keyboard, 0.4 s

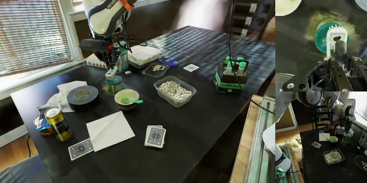R -153 385 727, 5 99 14, -95 0 31, 19. Camera 537, -2 60 80, 100 4 0

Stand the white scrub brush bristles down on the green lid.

> f2 x19
